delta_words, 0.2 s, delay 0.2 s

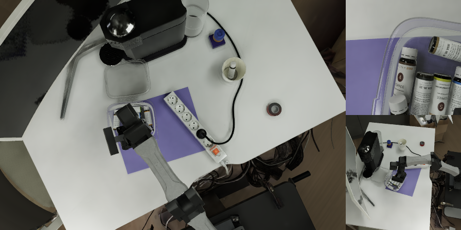R -115 1226 7, -29 95 -8, -29 -1 96, 31. Camera 1303, 0 100 6, 100 0 0

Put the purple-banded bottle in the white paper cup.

R right 6 down 23 away 10 cw 1 tipright 1 open 1
